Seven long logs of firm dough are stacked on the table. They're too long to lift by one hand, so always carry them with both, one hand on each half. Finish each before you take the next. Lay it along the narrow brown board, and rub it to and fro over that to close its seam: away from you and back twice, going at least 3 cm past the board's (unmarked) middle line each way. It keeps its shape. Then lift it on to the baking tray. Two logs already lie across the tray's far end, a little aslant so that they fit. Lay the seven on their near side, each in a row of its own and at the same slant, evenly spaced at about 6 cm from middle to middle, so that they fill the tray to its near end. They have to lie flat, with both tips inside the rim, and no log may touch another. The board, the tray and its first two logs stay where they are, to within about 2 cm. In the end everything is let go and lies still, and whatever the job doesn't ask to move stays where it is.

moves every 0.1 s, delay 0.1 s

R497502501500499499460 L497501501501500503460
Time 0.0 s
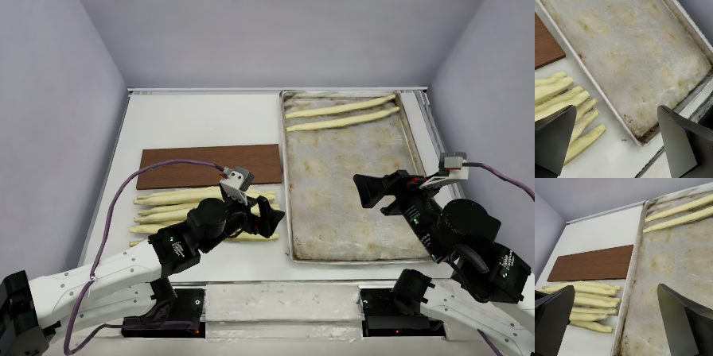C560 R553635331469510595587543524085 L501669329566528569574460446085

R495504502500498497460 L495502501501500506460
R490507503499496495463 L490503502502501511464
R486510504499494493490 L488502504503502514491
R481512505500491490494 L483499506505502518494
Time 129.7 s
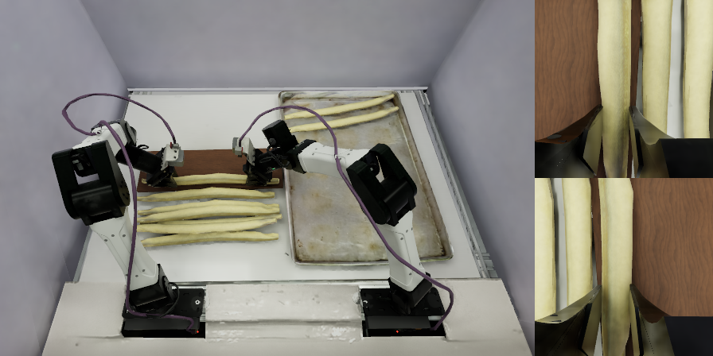C560 R482707368420560502503501600027 L430707367569572506510498401026

R494500506 L494501503
R493499508 L493500505
R493497510 L493499507
R494498509 L493500506
R494500507 L494502504
R495503505 L494505502
R495503505 L494506501
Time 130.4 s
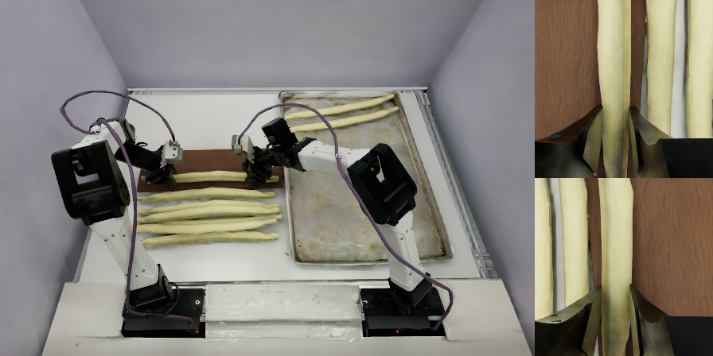C560 R482706369420560503504500600027 L430705368569572507510499401026

R495503505 L494506501
R495503505 L494506502
R495504504 L495505501
R496504503 L496505500
R497502502 L496504499
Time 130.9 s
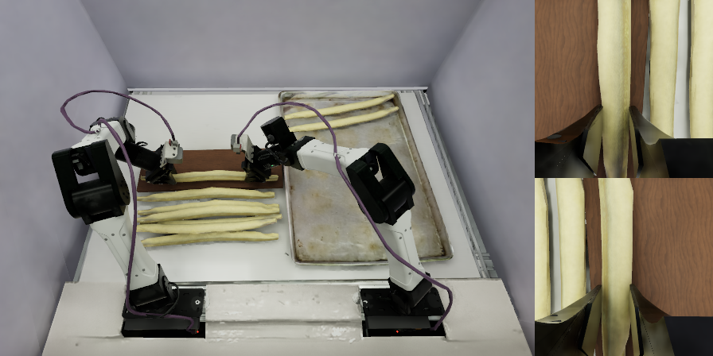C560 R481706370420560503503500600027 L429706369569572507510499401026

R497501501 L497502498
R498500501 L498502498
R498499501 L498501498
R498499501 L498501498
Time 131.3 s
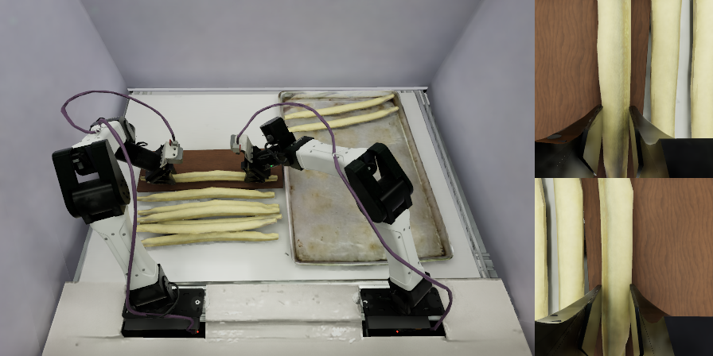C560 R481707370420560502503500600027 L429706369568573506511499401026

R498499500 L499501499
R499499501 L499501499
R499498501
R499498501
R499498501
R500498501
R500501501 L500503499
R500505502 L500505500
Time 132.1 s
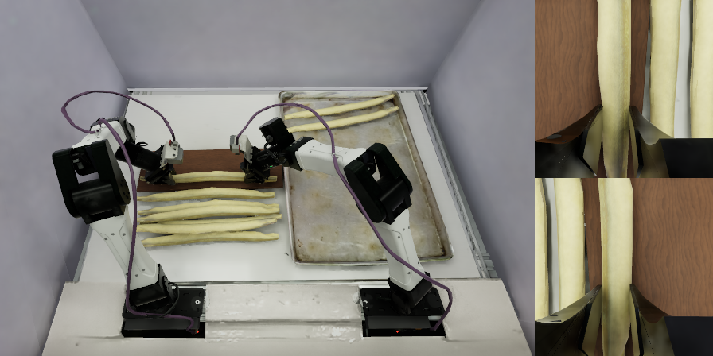C560 R481707370420560502503500600027 L428707369568573506510499401026

R500500509 L500503507
R500495517 L500500515501500500490
R500494531502501500490 L499499529
R499494542 L499499542
R502494547 L502499547502499498490
R505494546501499500490 L505499546
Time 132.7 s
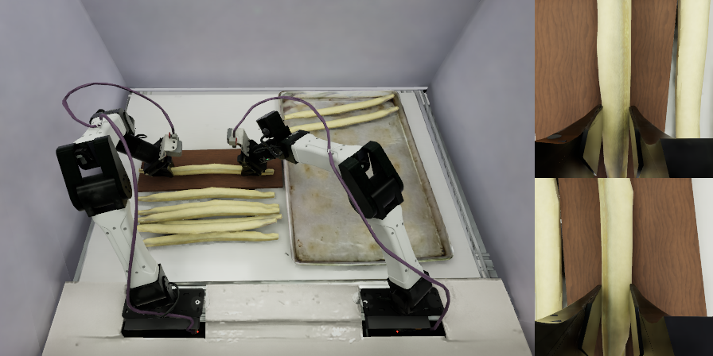C560 R478707379420560505504498600027 L426706378566575507510501400026

R506494539 L507499538499498497490
R507493527 L508498526498498497490
R508494517497498500490 L509498516497498496490
R508494510497498500490 L509499509497498496490
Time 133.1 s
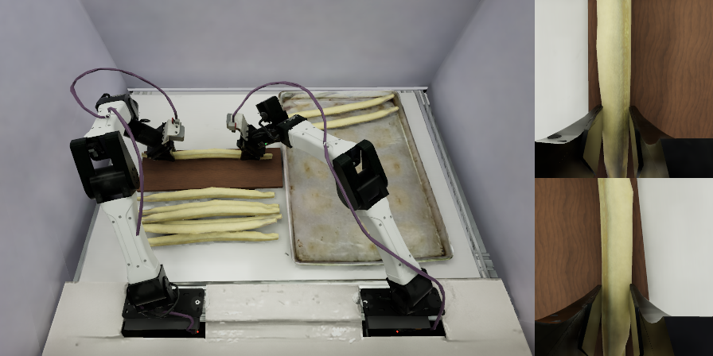C560 R477707392421560507504495600027 L425707391565575510510504401026

R507500506497499500490 L508502505497498496490
R507506503497499501490 L508505503497498496490
R507510501497499501490 L508506500497499496490
R507510501 L508505500498499496490
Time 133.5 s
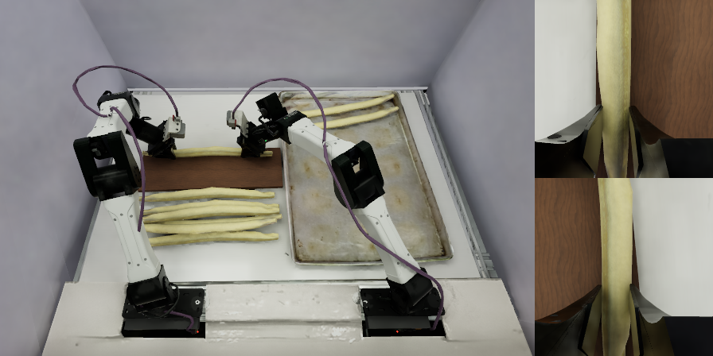C560 R477707394421561506504496600027 L425707393565575509510503401026

R507506499 L508503499498499496490
R507503498 L508501497498499496490
R507500496 L508499496498499496490
R507498495 L508498494498499496490
R507498495 L508498494498499496490
R507498495 L508498494498499496490
R507498495 L508498494498499496490
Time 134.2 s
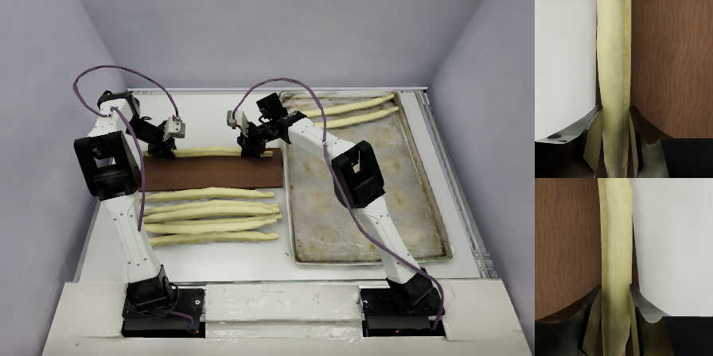C560 R477707394421561506504496600027 L425707393565575509510503401026

R507498495 L508498494498499496490
R507498495 L508498494498499496490
R507498495 L508498495498499496490
R506498495497499499490 L508498495497499496490
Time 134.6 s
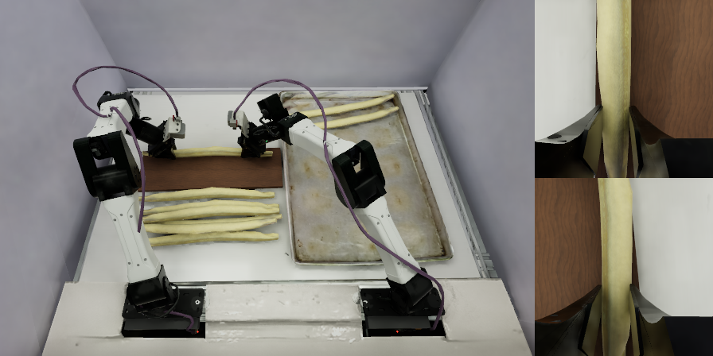C560 R477707394420559506504495600027 L425707393565575509510504401026

R506499495497499499490 L507498495497499496490
R506499495497499499490 L507498496497499496490
R505499496 L506498496498499497490
R504499496 L505498497498499497490
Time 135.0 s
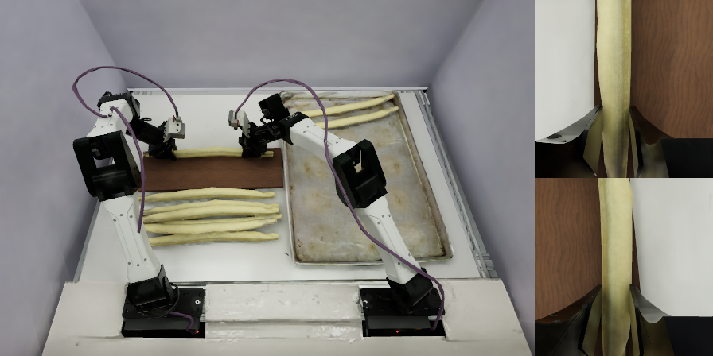C560 R478707393420559505504497600027 L426707392566575509511502401026

R502499498 L503498499
L502498500
L501498502
R498500502 L499498504
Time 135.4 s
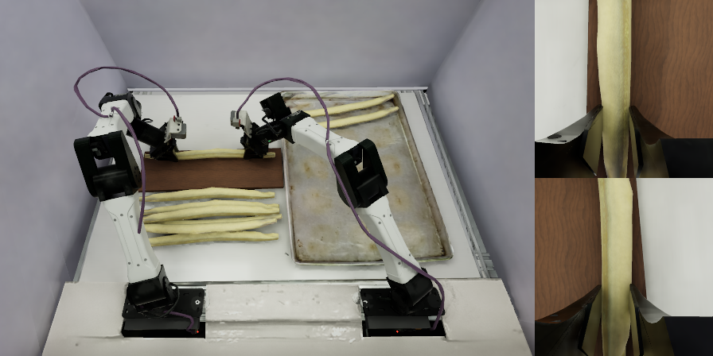C560 R480707392420560502503500600027 L428707390567574507511499401026

R497500504503500499490 L498498506503500500490
R496500504504500500490 L497498506504500500490
R496500504504500500490 L497498506504500500490
R497500505504501500490 L497498506504500500490
R497500505504501500490 L498498506504501500490
R498499506503501500490 L499498506504501500490
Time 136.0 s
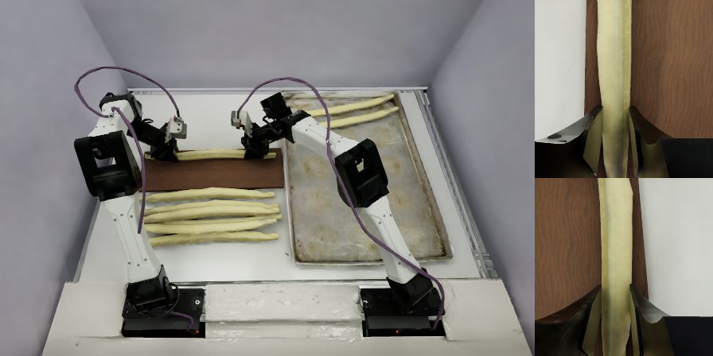C560 R480707392420560502503501600027 L428707390568573506511498401026

R499500505503501500490 L499498505503501501490
R499500505 L499498504
R499500503 L499498502
R499500502 L499499501
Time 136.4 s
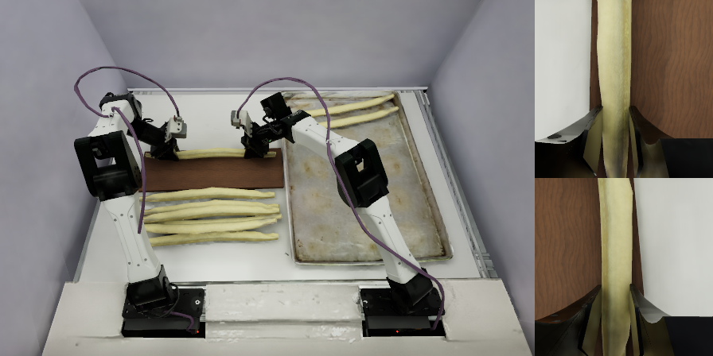C560 R480707393420560504503498600027 L428707391568573508511500401026

hold
hold
hold
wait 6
R501501492 L500499490
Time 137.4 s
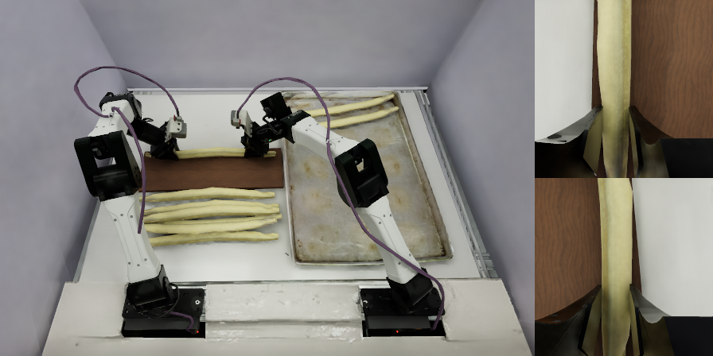C560 R480707393420560504503498600027 L428707392568573508511501401026

R502502484 L501499482499500500490
R503501469498500500490 L502499466
R503501456496499499490 L503499453496499500490
R502501452496499499490 L502499448496499500490
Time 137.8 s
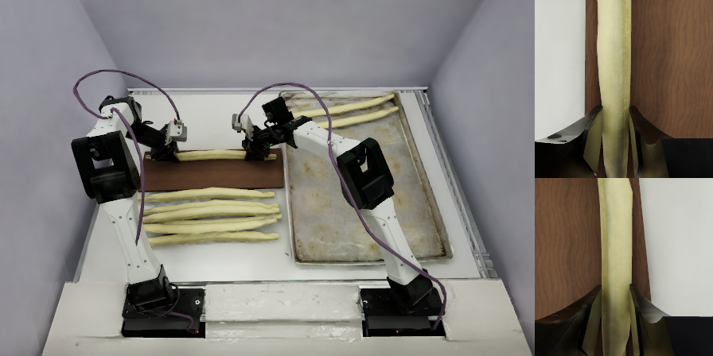C560 R481707389420559506504496600027 L429707388568573509510503401026

R500501463496500499490 L500500460496499501490
R499501471 L499499469
R499501477 L499499475
R500500476 L500499474
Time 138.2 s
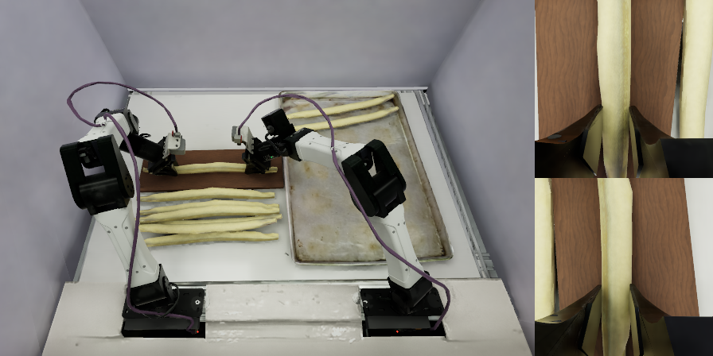C560 R481707378420560504504499600027 L429707376568573507511500401026

R500499476 L500499473
R499499482 L499499480498500500490
R499499486 L499499484
R500500488 L500500486
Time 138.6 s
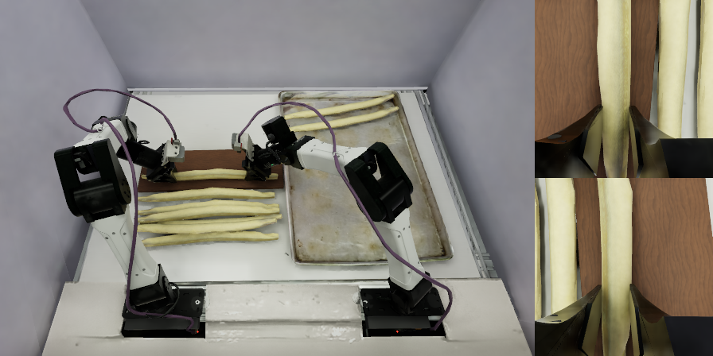C560 R481707372420560504504499600027 L429707371568573507510500401026

R500500488 L500500485
R500502491 L500501487
R499503494 L500503491
R500501496 L500503493
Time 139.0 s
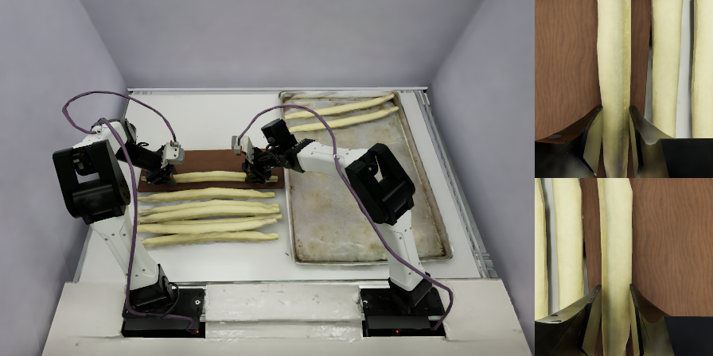C560 R481707370420560504505499600027 L429707369568573507510500400026

R500499498 L500502495
L500501495
L500501495
L500501495
L500501495
L500501495
L500501495
L500501495
L500502495
L500502496
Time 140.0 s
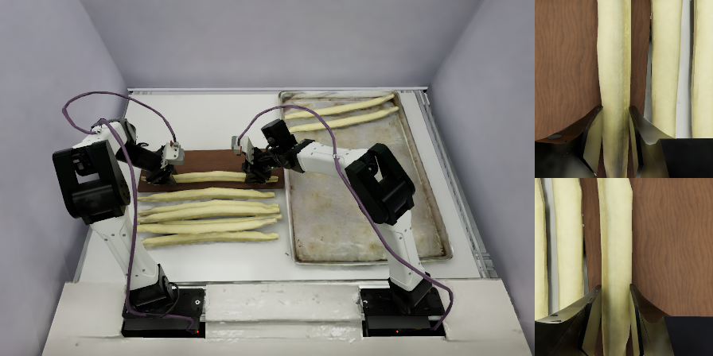C560 R481707370420560504504499600027 L429707369568573507510500401026

L500501497
L500501498
hold
hold
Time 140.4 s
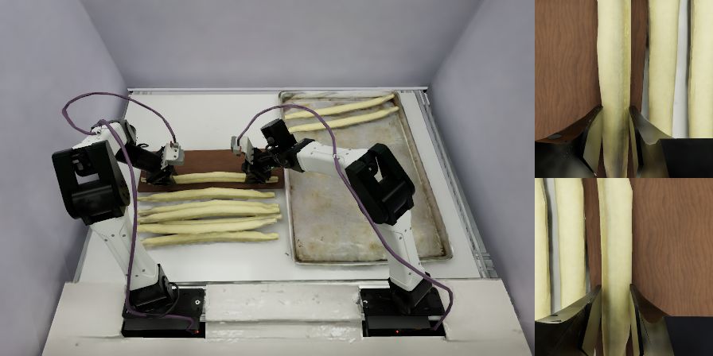C560 R481707369421561503504499600027 L429707368568573507511499401026

hold
R500504500 L500504499
R500509499 L500508498
R499509503 L499507502
R497509506 L497507505
R494508511 L494507511
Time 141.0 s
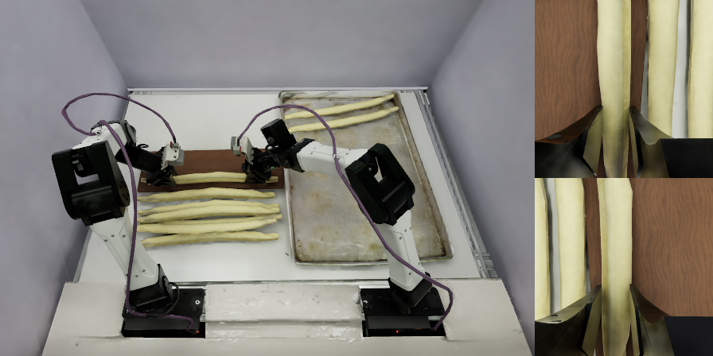C560 R481707369421561503504499600027 L429707368568573507511500401026

R492507517 L492507517
R491503518 L492504518
R494500515 L494502516
R498501523 L498504524499501500490
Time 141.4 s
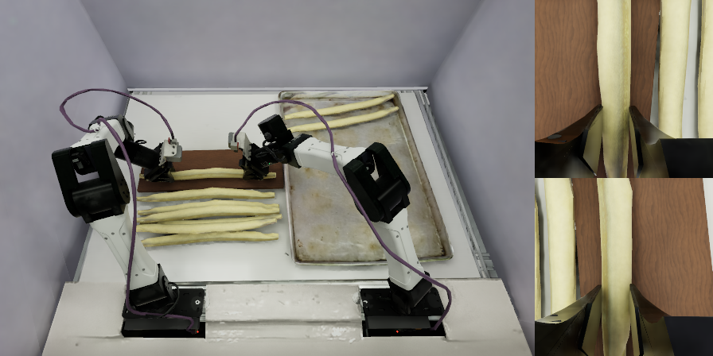C560 R480706373421561504504498600027 L428706371568573508511501401026

R500503535 L500505536
R499507538500500501490 L501509540
R503510536 L504512540500500500490
R505510529 L506513532
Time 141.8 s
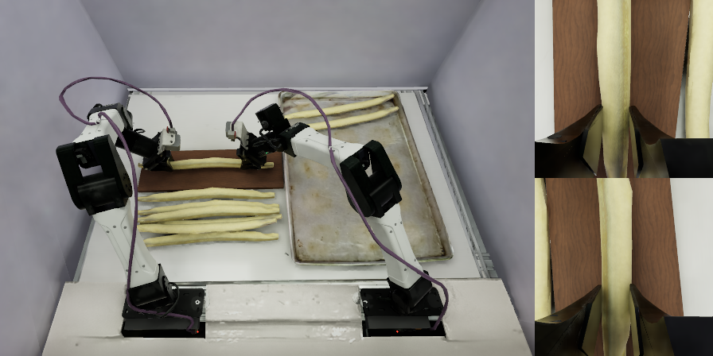C560 R478704382421561506504496600027 L426704380568573509511503401026

R504509526498499502490 L506511529
R503509524498499502490 L505510526
R504510518498499502490 L505511520
R502510514497499502490 L504512516
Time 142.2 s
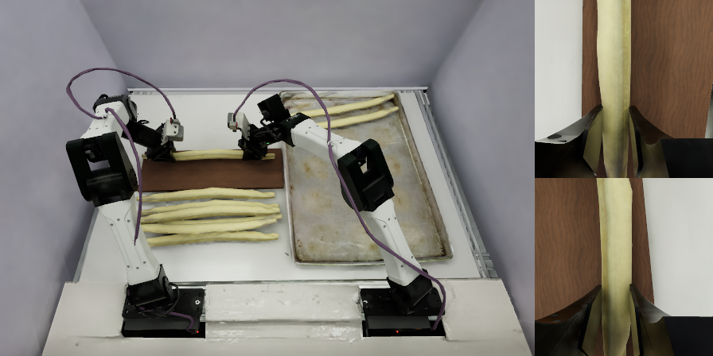C560 R479704389422562506504495600027 L427704388567573510511504401026

R502510512497499502490 L503512514
R501510512498499502490 L502512514
R501511510498499503490 L503513512
R502514507498499503490 L503514509
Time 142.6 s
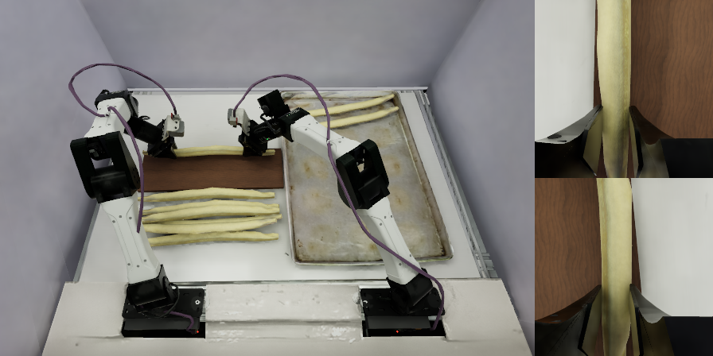C560 R479703393422562506504495600027 L427703391568573509510503401026

R502517505498499503490 L503516506
R501516503498498503490 L502514505
R501514502498498503490 L502513504
R501514502498499503490 L502513504
R501514502498499503490 L502513504
R501514502498499503490 L502513504
R501514502498498503490 L502513504
R501514502498498503490 L502513504
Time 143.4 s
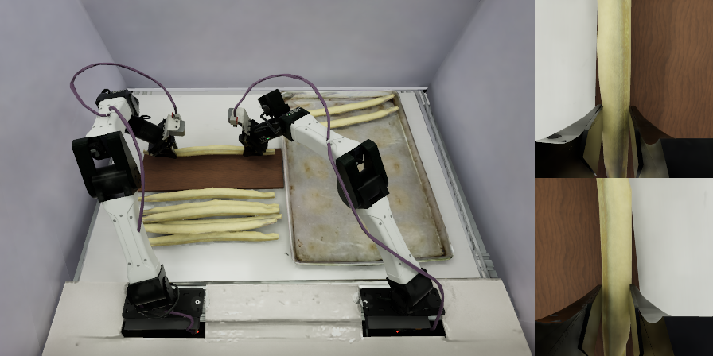C560 R480704393422562506505496600027 L427704392568573509510503401026

R500513502498498503490 L502511504
R499509502499499503490 L500506503
R497502502501499503490 L498499503
R497500501 L498499503
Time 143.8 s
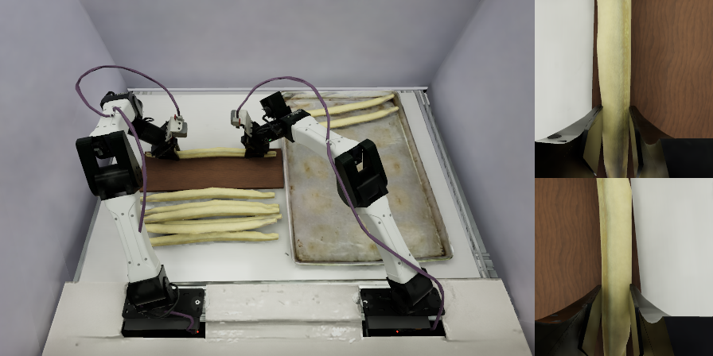C560 R481707393421561504504499600027 L428707392568573507511500401026

R497499501 L498499503
R497499501 L498499503
R497499500 L498499503
R497499501 L498499503
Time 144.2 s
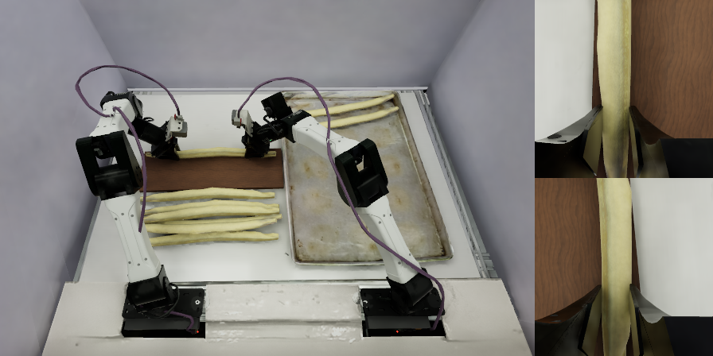C560 R480707394420560504504499600027 L428707392568573507511500401026

R499499500
hold
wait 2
R501501489 L501501489
R502503479499500499490 L501502479
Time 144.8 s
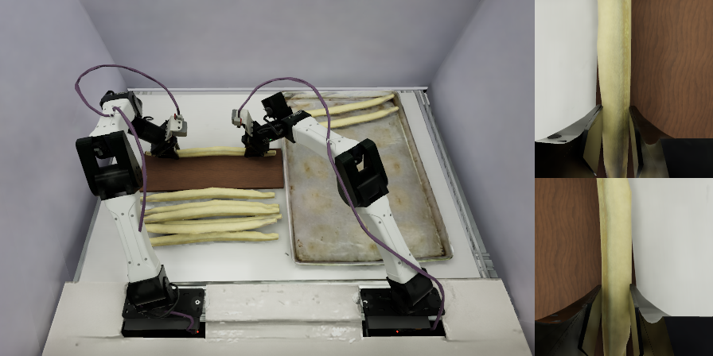C560 R480707394420559505504497600027 L428707393568573508511501401026

R503502464 L502502463
R503503450496500497490 L503501449497501500490
R503503439492500496490 L503502438493501500490
R502503435490500496490 L502501434491501500490
